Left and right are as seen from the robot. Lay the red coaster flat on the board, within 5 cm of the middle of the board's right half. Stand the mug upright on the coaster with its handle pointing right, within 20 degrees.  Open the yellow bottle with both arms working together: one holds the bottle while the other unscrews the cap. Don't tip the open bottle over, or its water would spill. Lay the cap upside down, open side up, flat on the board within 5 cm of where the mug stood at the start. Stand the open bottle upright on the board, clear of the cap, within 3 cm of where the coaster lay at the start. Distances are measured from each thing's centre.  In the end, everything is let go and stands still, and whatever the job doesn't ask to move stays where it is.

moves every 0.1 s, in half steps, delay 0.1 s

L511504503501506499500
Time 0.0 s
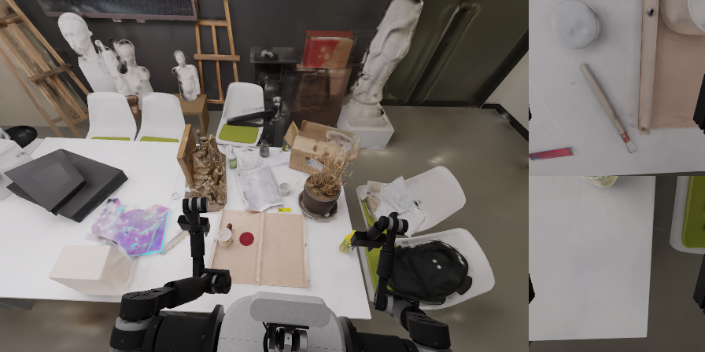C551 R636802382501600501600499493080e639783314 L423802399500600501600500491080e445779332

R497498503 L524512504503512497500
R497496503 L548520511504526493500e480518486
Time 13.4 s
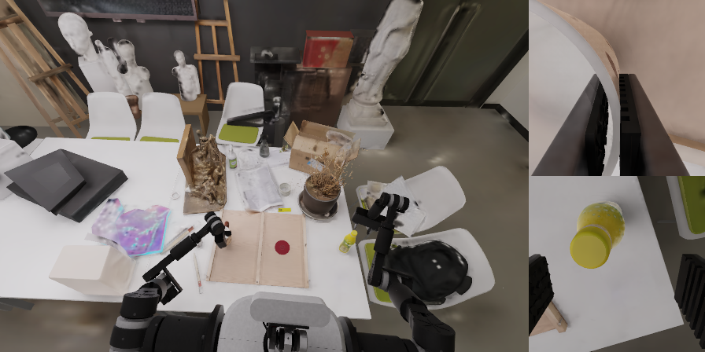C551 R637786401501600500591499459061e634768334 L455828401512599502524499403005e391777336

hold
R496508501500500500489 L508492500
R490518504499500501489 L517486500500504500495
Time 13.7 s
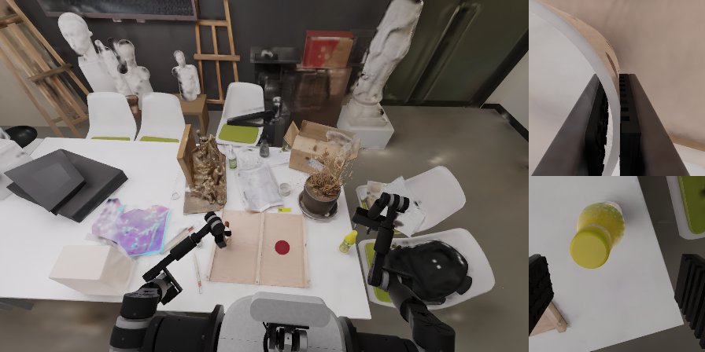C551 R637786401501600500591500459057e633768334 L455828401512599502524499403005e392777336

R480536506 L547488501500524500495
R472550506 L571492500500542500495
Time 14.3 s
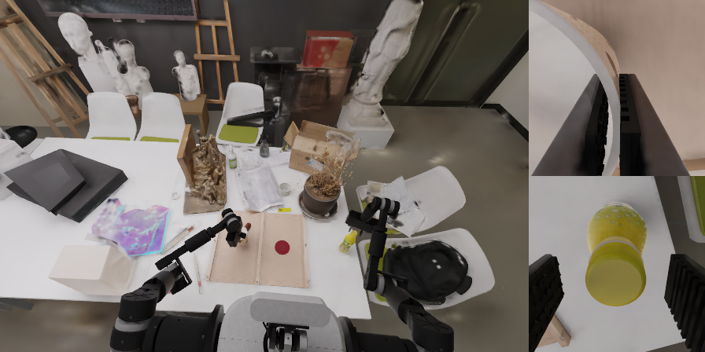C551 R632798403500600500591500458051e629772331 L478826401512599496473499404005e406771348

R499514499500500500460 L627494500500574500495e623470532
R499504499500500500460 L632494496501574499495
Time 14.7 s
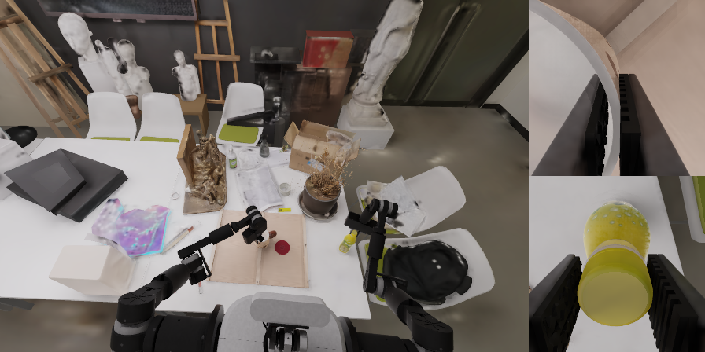C551 R632801403500600500591500458030e629773330 L504827400508599489424499435005e430762356

R500500500500500500470 L613502500500560500495e636446500
R500500500500500500470 L599512500500546500495e629454484
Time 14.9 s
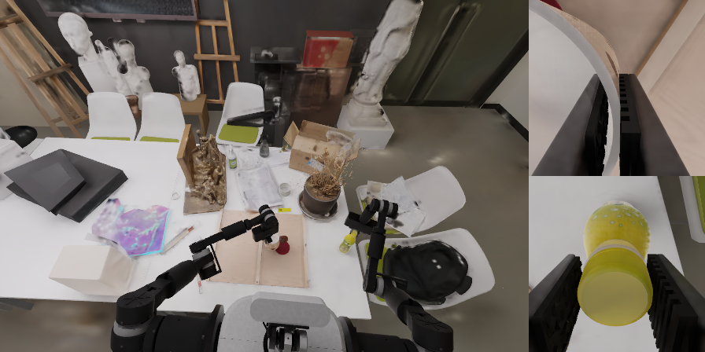C551 R632801403500600500591500458030e629773330 L516827401505599488409499458005e444756358

R500488500 L568528491499524499495
R500476500 L537536494
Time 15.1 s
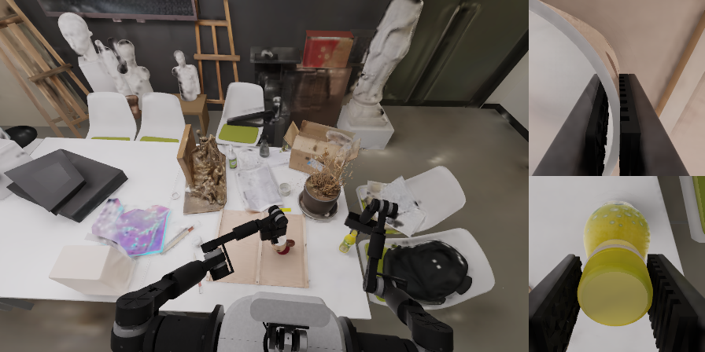C551 R632801403500600500591500458030e629773330 L525830400503599486404499472005e455752357

R501454501 L513532496
R501432501 L501522496
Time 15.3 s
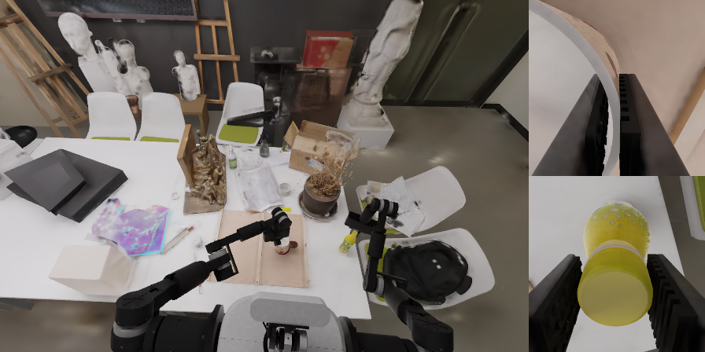C551 R632798402500600499591500458030e629772331 L528834400503599486404499473005e459751356

R501444504 L501510499500500500530
R503462506 L501504499500500500530
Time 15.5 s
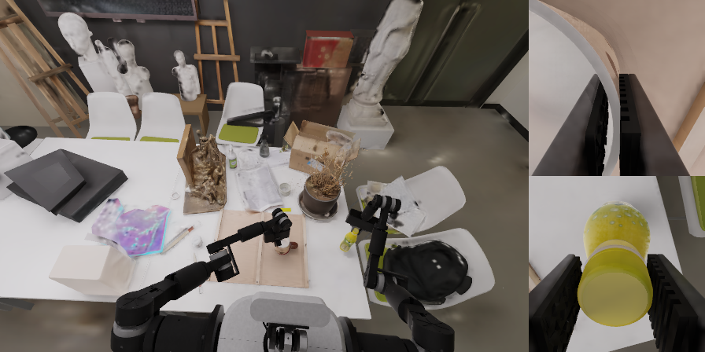C551 R631792402499600499591500459030e629769333 L528835400503599487404499473012e460750355

R501482501 L500500500500500500516
R500494503
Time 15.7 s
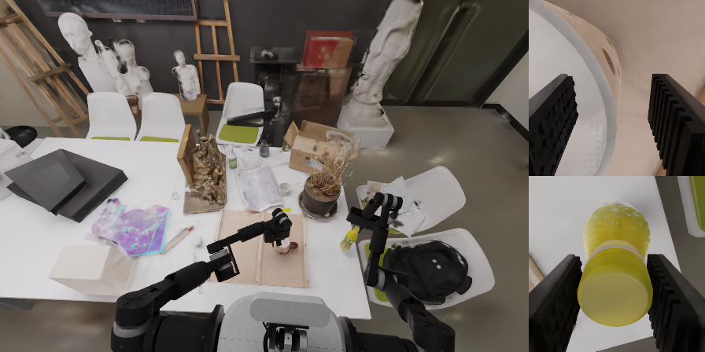C551 R631789402499600499591500459030e629768335 L529835400503599487404500473035e460750355

hold
hold
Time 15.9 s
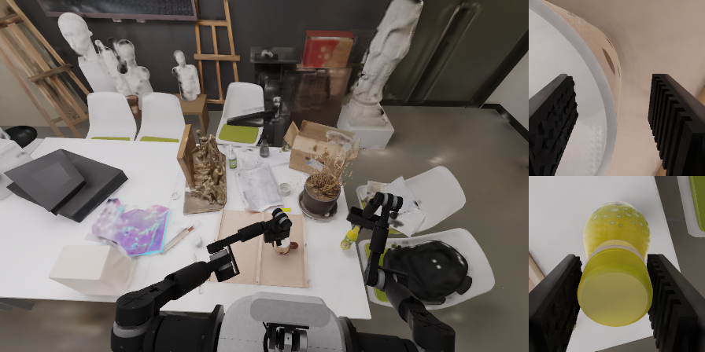C551 R631788403499600499591500459030e629768335 L529835400503599487404500473035e460750355

R492492500 L500490500
R483486500 L500480500
R462472501 L499456501499498499500
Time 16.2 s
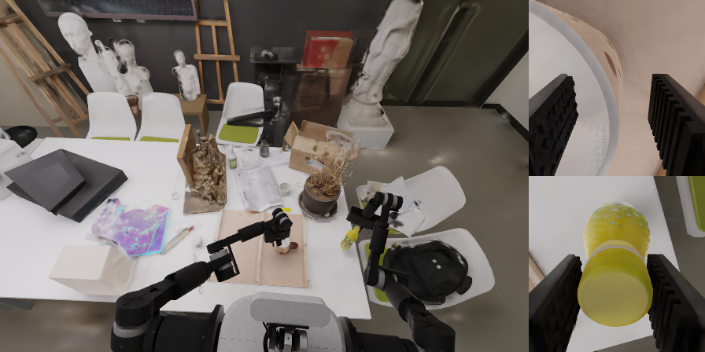C551 R631787402500600499591500458030e629767335 L529834400503599487404500473035e460750356

R443458503 L496436501497496497500
R422448504501502501490 L479424507489480483540
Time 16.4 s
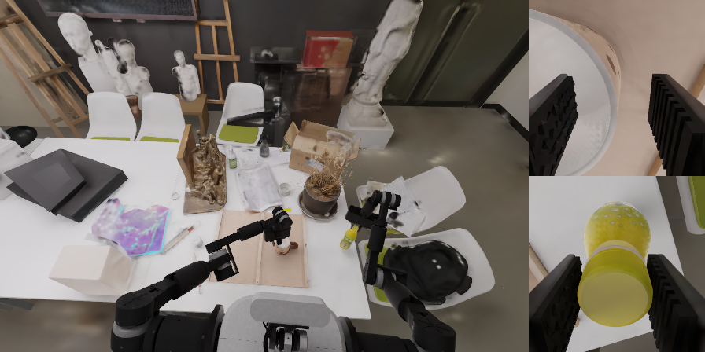C551 R627784402500600499591499458030e627766337 L529829399504599486404500473035e458751357

R409442506501504501490 L462418510479464470540
R398454506501512501490 L445422513472454460528
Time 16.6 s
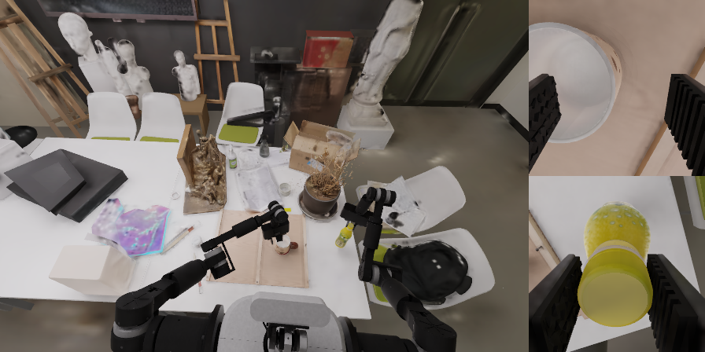C551 R618779403500600499590500456030e621763339 L527819399514597480407506463061e451752358

R394466504503520500490 L438428514469448455508
R387480503500528500490 L432442514467446456500
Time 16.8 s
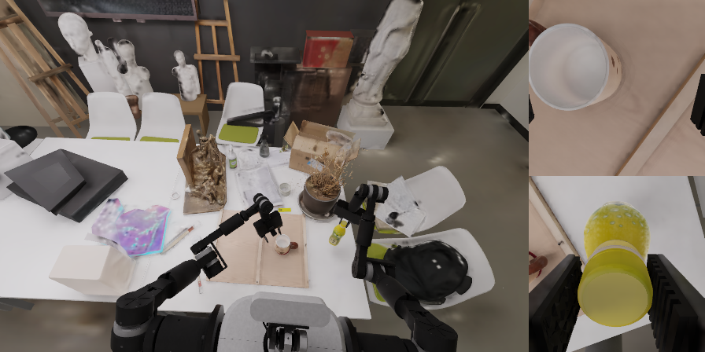C551 R608774403500600500586500450030e613761341 L522810400534591474417515446078e440758357

R381488503499534501490 L435450511466446455500
R380492501500532503490 L439460510466446455500e418572435
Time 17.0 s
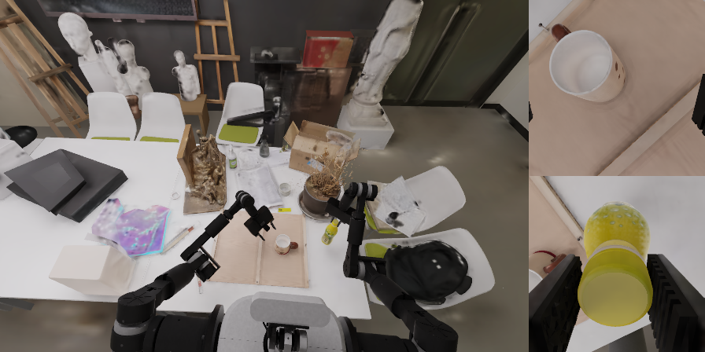C551 R597773403501600499579499439030e604758342 L516803402554579472433520428079e429766353

R381494500501534501490 L441470511466446455500e434574422
R380494499501534501490e432476492 L442480510466448458500
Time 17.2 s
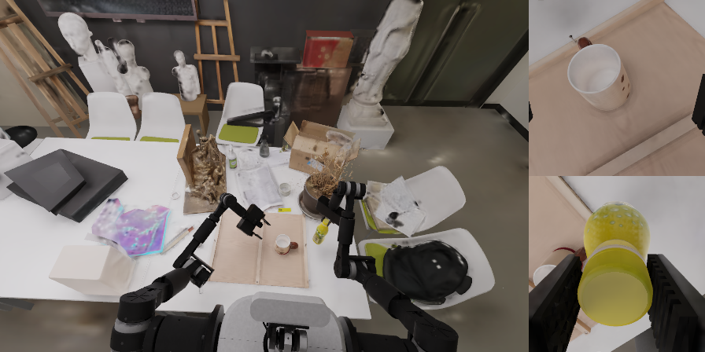C551 R582773404501600500566499425030e592756340 L509797403576561477458519411079e420775344

R378494500500534503490e443472494 L446484506466448458500
R388494501500534500490 L455488503472456463500
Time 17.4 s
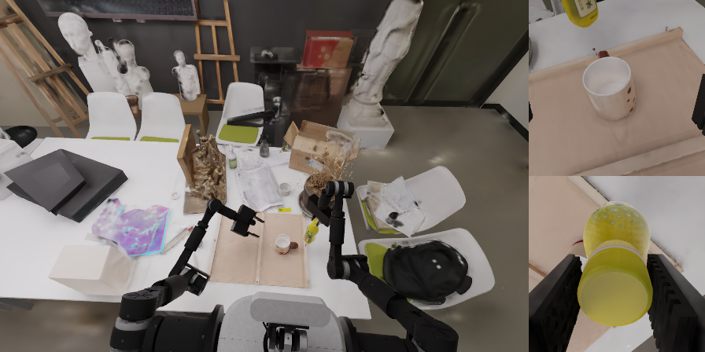C551 R572772404500600500558500418030e586754339 L505795404586549484474514404079e418781336

R384492500500534500490 L462494501476466470500
R380492499499534501490e452460500 L476496501484476482500
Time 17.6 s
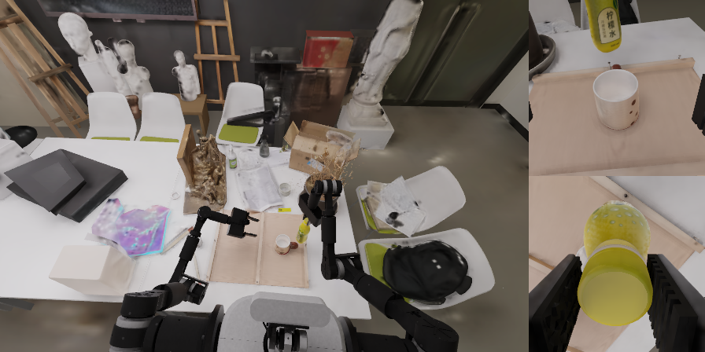C551 R561772405501600500545500411030e579750339 L500794405593536494491506401079e417786327

R381492497499532501490e490458518 L487498499492486489500
R393492503500532497490 L494498497496494493500
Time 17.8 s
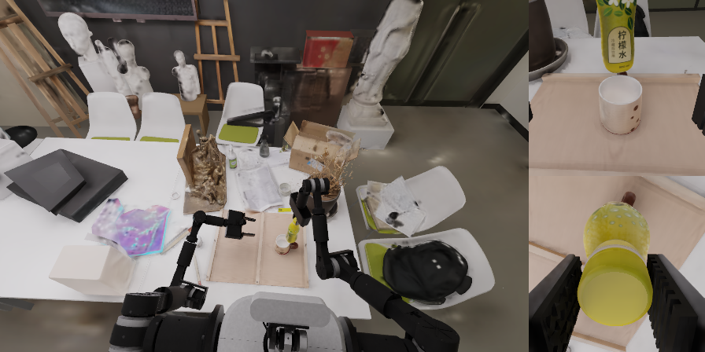C551 R547772404499600499532500405030e575746339 L498793405595530499499502400079e417789322

R394492504501534499490
R408492501501530499490
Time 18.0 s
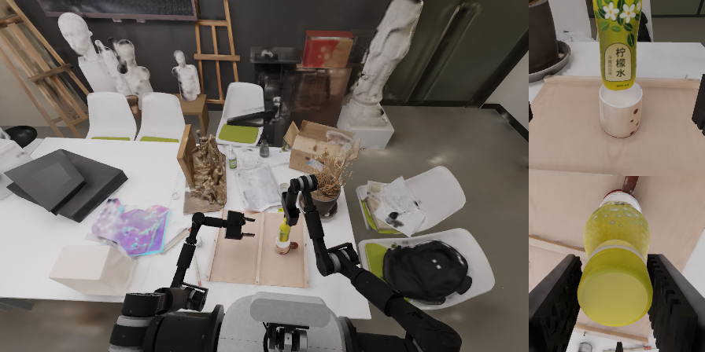C551 R535771405499600499518500402030e574741341 L498793405596529501500501400079e417790321

R426492503500524497490e510428533
R453494504500516497490
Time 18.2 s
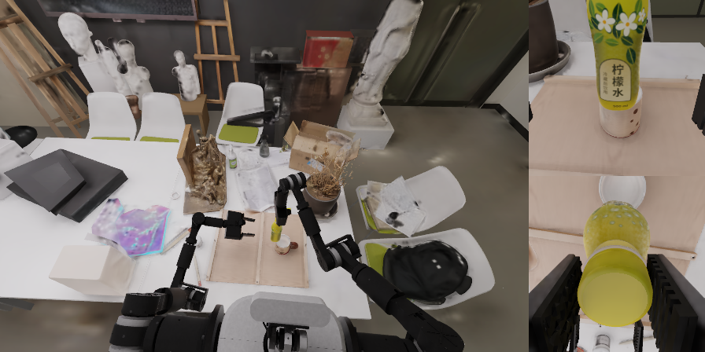C551 R525771405499600499507499400030e575734344 L498793405596528501500501400079e417790321

R479494507501508496490
R487496501
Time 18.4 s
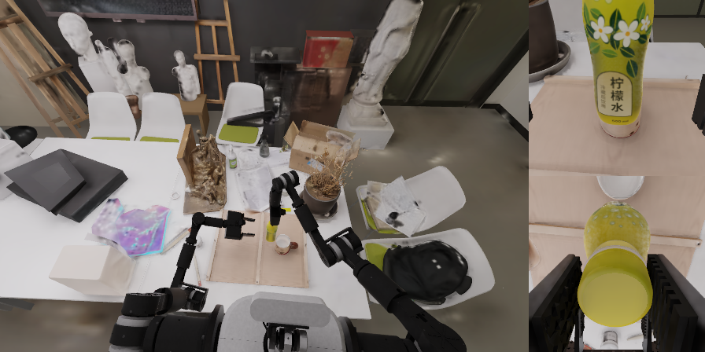C551 R520771405500600499502499400030e575729346 L498793405596528501500501400079e417790321

R499496501
hold
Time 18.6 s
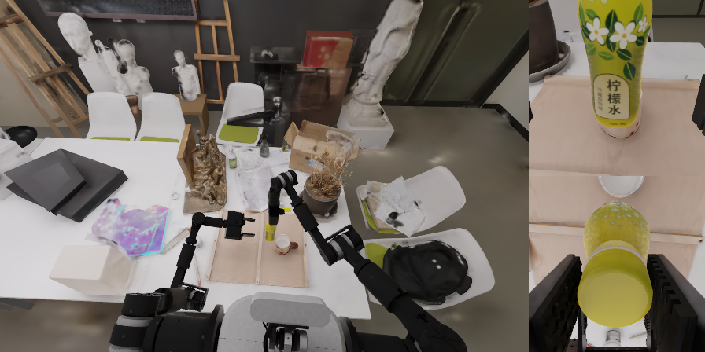C551 R519770405500600500501500400030e575727347 L498793405596528501500501400079e417790321

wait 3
L510500501
L518500501
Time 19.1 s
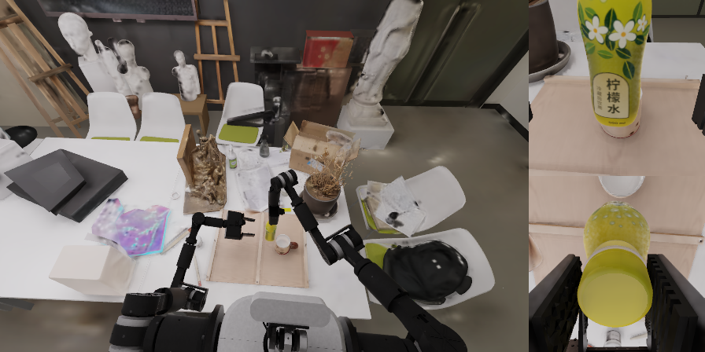C551 R519770405500600500501500400030e575727347 L498793405596528501501501400079e417790321

L540500500
L558500499
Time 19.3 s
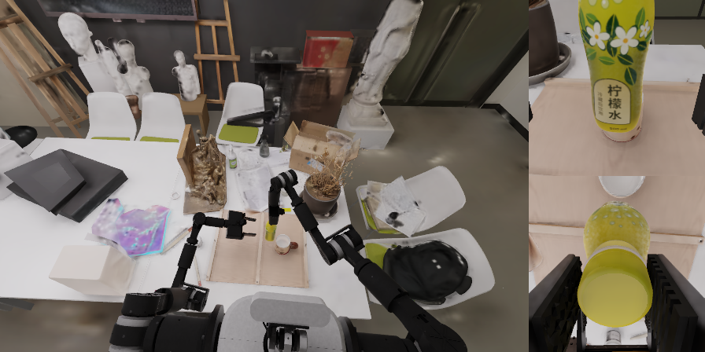C551 R519770405500600500501500400030e575727347 L500793405596528501501501400079e419790321

L568498497
L568498497
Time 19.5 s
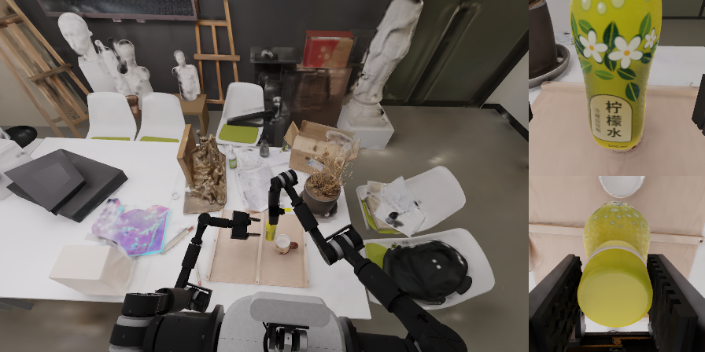C551 R519770405500600500501500400030e575727347 L507793405596528501501500400079e423790321

L557498497e513496510
L547498499e501496510
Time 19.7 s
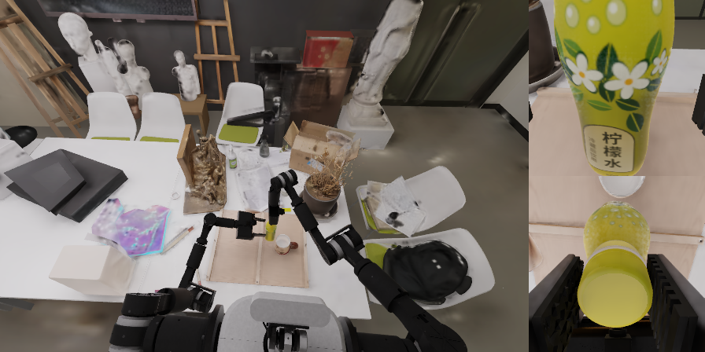C551 R519770405500600500501500400030e575727347 L514793405596528501501500400079e426789321

L531502497
L524500499
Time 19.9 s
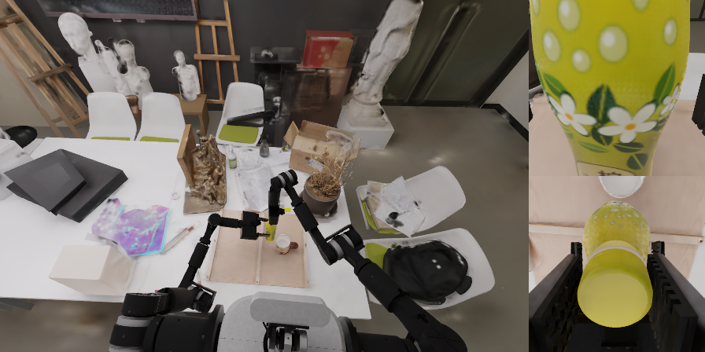C551 R519770405500600500501500400030e575727347 L518793405596528501501500400079e426789322

L514498500500500500460
L504498499500500500460e477498508
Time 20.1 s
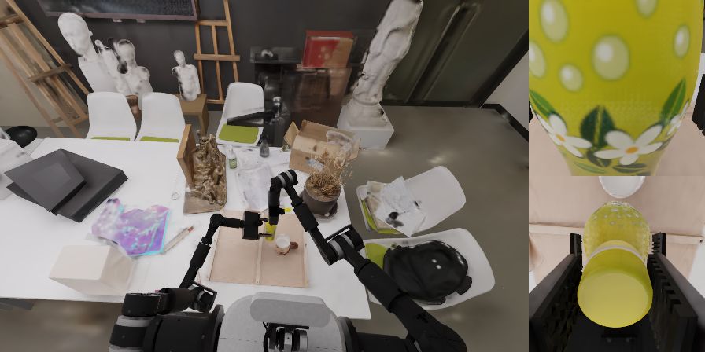C551 R519770405500600500501500400030e575727347 L520793405596528501501500400070e427789323

L500500500500500500460e475498508
L497504500501502501460
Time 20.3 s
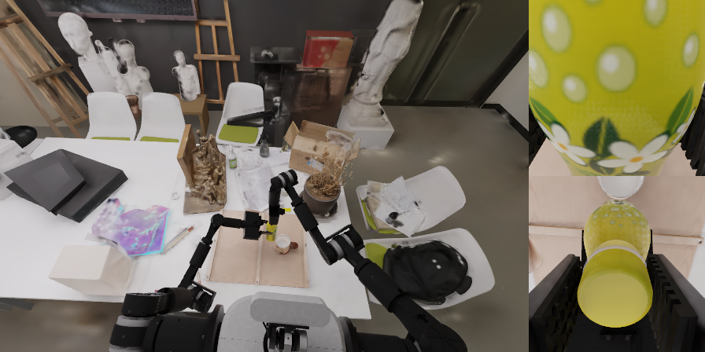C551 R520770405501600499501499400030e575727347 L521793405596528501501500400054e425789323

L500502500501500501460
L499502501500500500460
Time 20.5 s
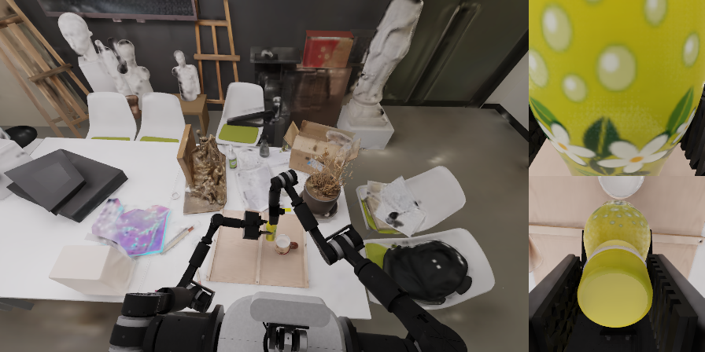C551 R520770405500600499500499400030e575727347 L520793405596528501501500400053e425789324

hold
hold
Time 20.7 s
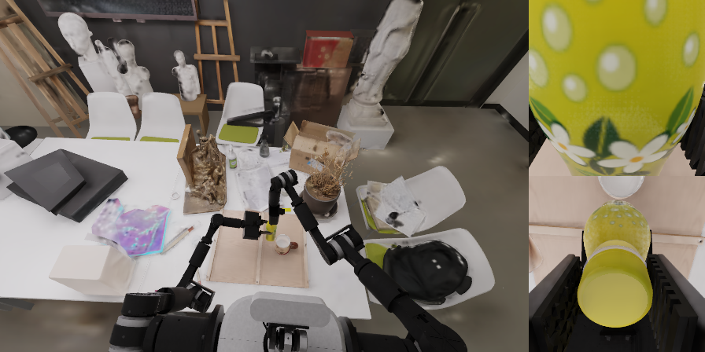C551 R520770405500600499500499400030e575727347 L520793405596528501501500400053e424789324

hold
R500500500501490501490
R500500500500480500490
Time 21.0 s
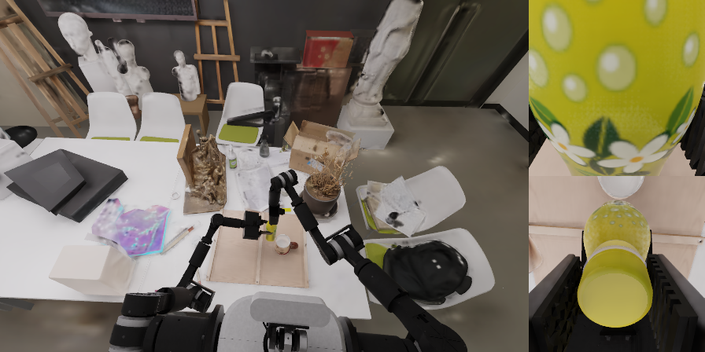C551 R520770405500600500502500400030e575727347 L520793405596528501501500400053e424789324

R501500501500456500490
R501498501500434500490e524482516
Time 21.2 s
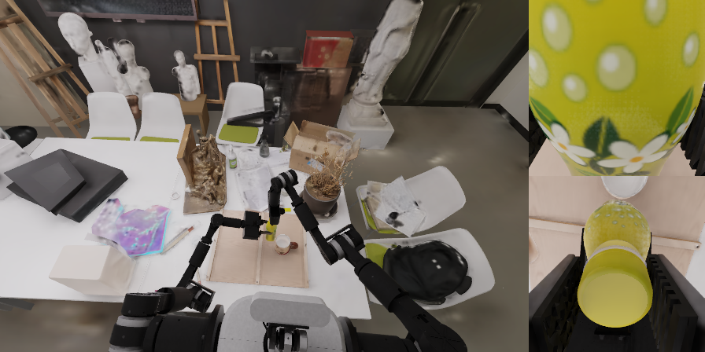C551 R520770405500600500514500401030e576726348 L520793405596528501501501400053e424789324

R503498503501416499490e527478518
R507496504503400497490
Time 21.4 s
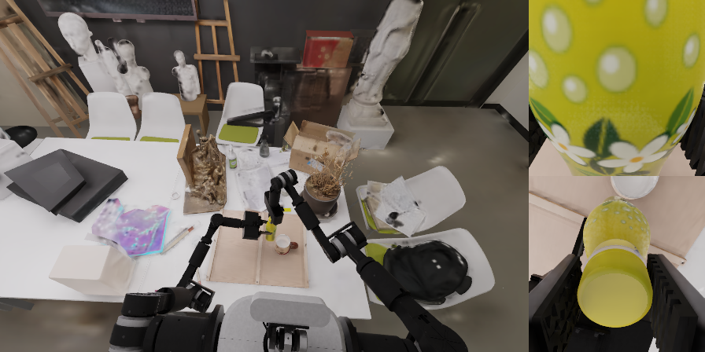C551 R519770405500600499542500409030e578725349 L520793405596528501501501400053e424789324

R504498501501398499490
R503498503501398499490
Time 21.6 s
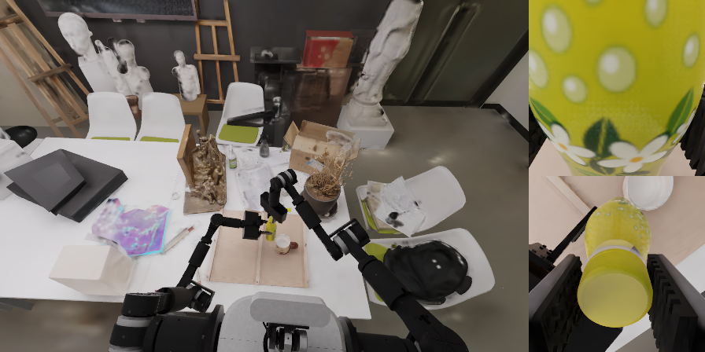C551 R519770405500600500581500442030e581722351 L520793405596527501500501400053e424789324

R503498503501398499490
R503498503501398499490
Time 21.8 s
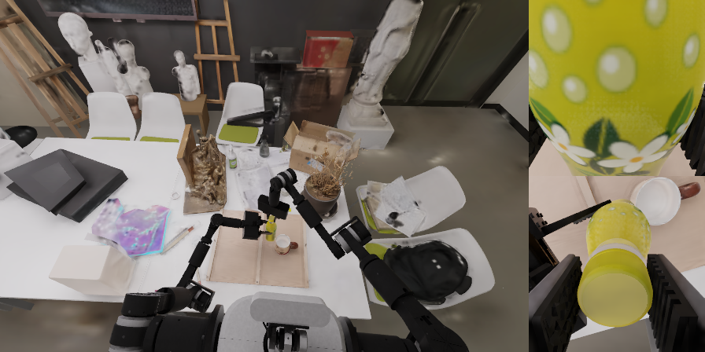C551 R519769405499600500595501470030e582721352 L520794405596528501501501400053e424789324

R504498501501402499490
R504498501501406499490
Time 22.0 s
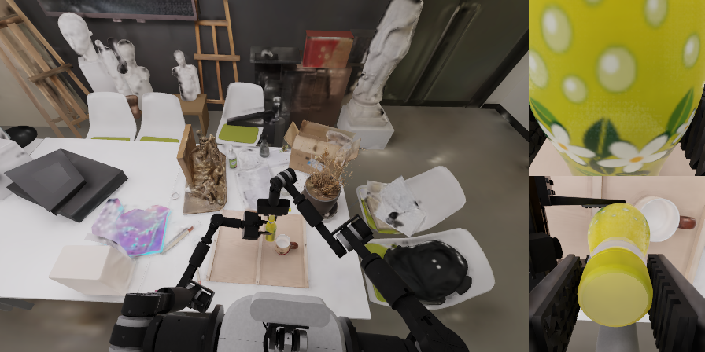C551 R519769405499600501599501510030e583720352 L520794405596528501501501400053e424789324

R503484503500438500490
R503468503500470500490
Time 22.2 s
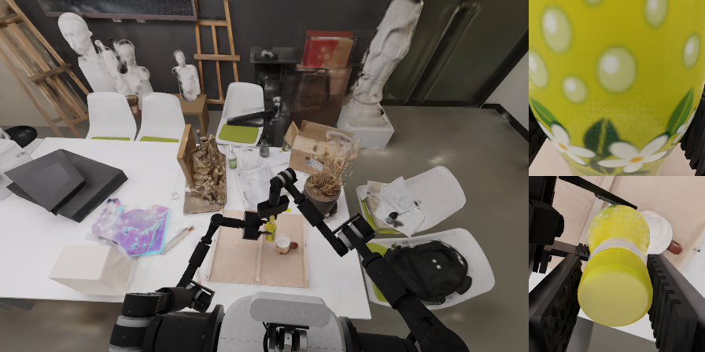C551 R519768405499600501591501541030e584718353 L520794405596528501501500400053e424789324

R501466501500486500490
R501470501
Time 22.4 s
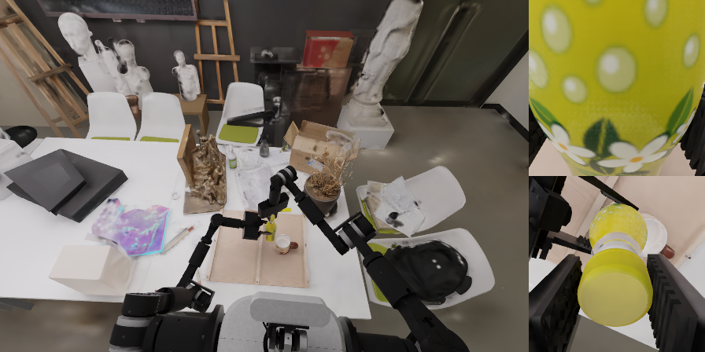C551 R519765405499600501587501550030e584716354 L520794405596528501501500400053e424789324

R499482501
R499494501e503488503
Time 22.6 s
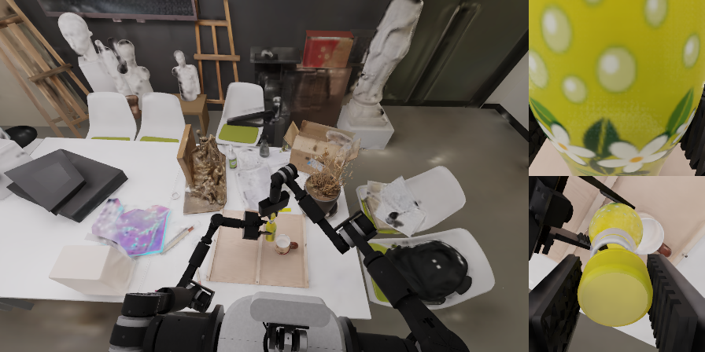C551 R519762406499600501587500550030e584714354 L520794405596528501501500400053e424789324

hold
R504500501
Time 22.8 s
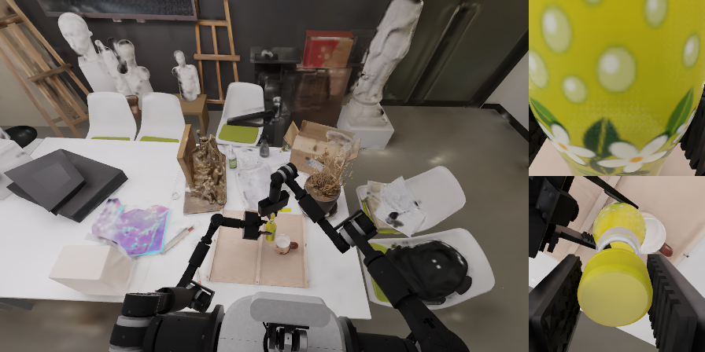C551 R519762405499600500586501551030e584713354 L520794405596528501501500400053e424789324

hold
hold
